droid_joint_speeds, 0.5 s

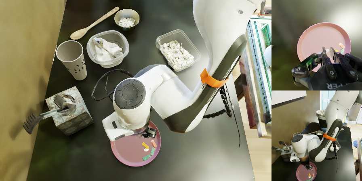R joints 18 47 14 -99 -16 142 -34, 550 332 59, -5 -2 -100, -96 26 4, 20. Camera 537 537 817, 4 -45 -89, -100 -8 0

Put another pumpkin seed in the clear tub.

[-0.12, -0.22, -0.04, -0.36, 0.06, 0.18, 0.06, 1.00]
